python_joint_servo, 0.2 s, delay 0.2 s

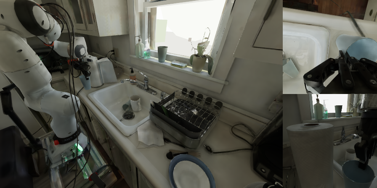R joints 31 -10 20 -137 13 133 38, 292 404 153, -2 15 -99, -10 98 15, 3. Camera 6 -600 576, 58 61 -54, 72 -69 -1
arm.servo_j([0.542, -0.172, 0.357, -2.396, 0.229, 2.330, 0.663])
arm.gripper.move(0.003)

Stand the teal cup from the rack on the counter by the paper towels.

arm.servo_j([0.545, -0.128, 0.362, -2.426, 0.221, 2.406, 0.661])
arm.gripper.move(0.000)
